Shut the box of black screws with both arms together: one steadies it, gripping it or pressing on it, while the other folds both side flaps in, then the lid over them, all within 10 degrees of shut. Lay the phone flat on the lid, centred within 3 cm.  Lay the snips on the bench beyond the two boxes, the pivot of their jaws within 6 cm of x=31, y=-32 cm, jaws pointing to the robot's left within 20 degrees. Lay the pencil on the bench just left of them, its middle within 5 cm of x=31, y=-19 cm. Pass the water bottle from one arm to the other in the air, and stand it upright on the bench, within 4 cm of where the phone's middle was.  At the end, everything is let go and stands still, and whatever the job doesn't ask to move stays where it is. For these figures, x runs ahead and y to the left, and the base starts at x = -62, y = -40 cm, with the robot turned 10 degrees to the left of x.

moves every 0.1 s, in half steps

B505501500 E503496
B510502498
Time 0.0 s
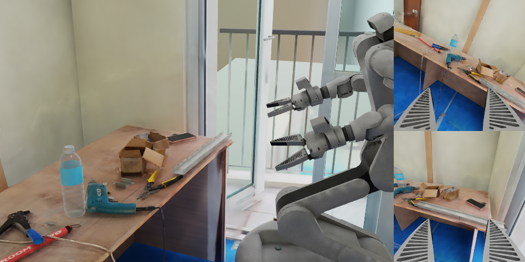C519 R582655753408537509510499600119e741613716 L569654626408538510497468595119e733612622 E500533

B514503496
B518504496
B520505495
B521506495
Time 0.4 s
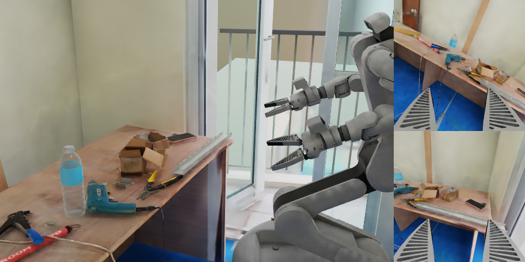C519 R579655753408537510510499599119e738613715 L565654626408538510497468595119e729612621 E500533

B521506495
B522506495
B522506495
B522506495
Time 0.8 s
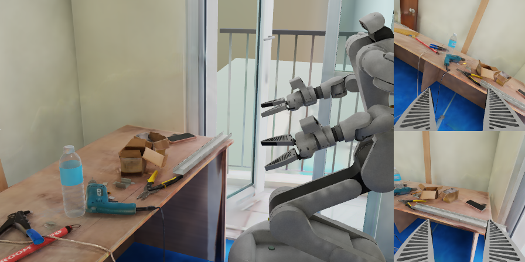C519 R575655753408537511511499599119e733613714 L560654626408538511498468595119e724612619 E500533

B521506495
B521506495
B521506495
B521506495
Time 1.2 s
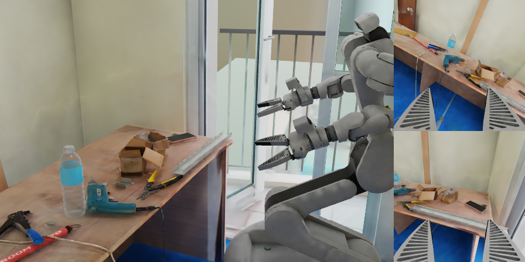C519 R571655753408537512512499599119e729613712 L554654626408538512499468595119e718612618 E500533

B521506495
B521506495
B521506495
B521506495
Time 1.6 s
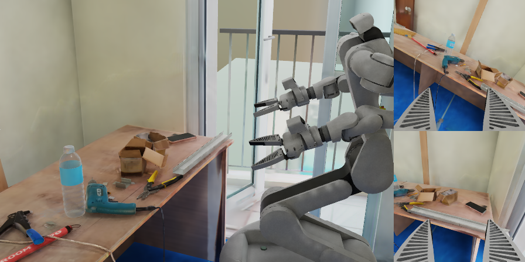C519 R567655753408537513513499599119e725613711 L550654626408538513500468595119e714612617 E500533

B522506495
B522506495
B522506495
B521506495
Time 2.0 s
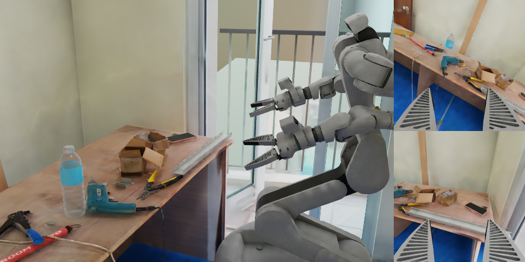C519 R562655754408537514514499599119e720613709 L543654627408538514501468595119e707612615 E500533

B521506495
B521506495
B521506495
B521506495
